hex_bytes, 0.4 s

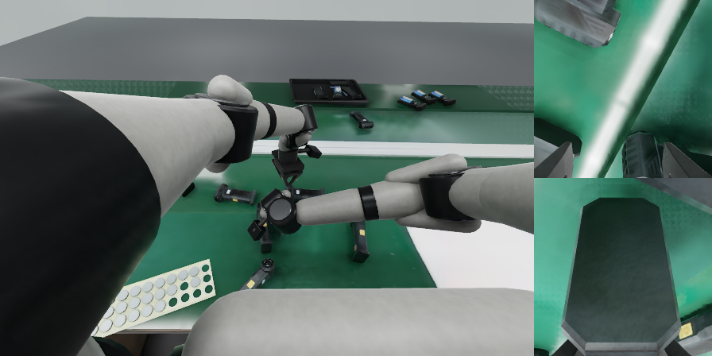R 75 575 375, 35 91 23, -55 0 84, 28. L 67 512 490, 1 100 -1, 38 -1 -93, 44. Base. Camera 649, 1 72 69, 100 -1 0

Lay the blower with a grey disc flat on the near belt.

78581B7627D581882DFFF47164D8347EE7FE85585B8007FF7FA
